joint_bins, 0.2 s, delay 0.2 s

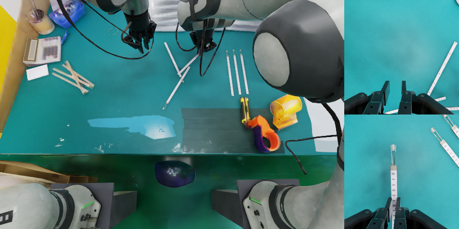R joints 34 40 -19 -99 18 136 48, 640 -145 55, 0 -1 -100, -69 -73 1, 10. L joints 17 28 -42 -109 24 127 -81, 574 101 157, 0 0 -100, 67 -74 0, 24. Camera 67 -1 704, 37 -1 -93, -2 -100 0

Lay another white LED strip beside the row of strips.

113 118 134 112 120 135 63 0 109 154 132 161 139 119 148 70
